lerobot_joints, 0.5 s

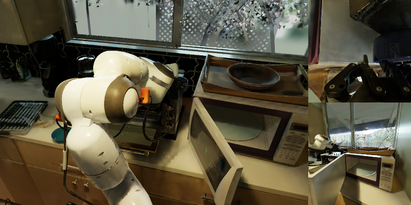R joints -36 -17 34 -132 -61 159 91, 626 -29 301, 70 -45 -56, 59 80 9, 33. Camera -362 -245 862, 77 30 -56, 36 -93 0
{"j1.pos": -35.9, "j2.pos": -17.0, "j3.pos": 34.4, "j4.pos": -132.5, "j5.pos": -61.3, "j6.pos": 158.7, "j7.pos": 91.5, "grip.pos": 37}

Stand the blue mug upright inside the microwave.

{"j1.pos": -35.5, "j2.pos": -17.5, "j3.pos": 34.2, "j4.pos": -132.8, "j5.pos": -60.4, "j6.pos": 158.5, "j7.pos": 90.5, "grip.pos": 0}
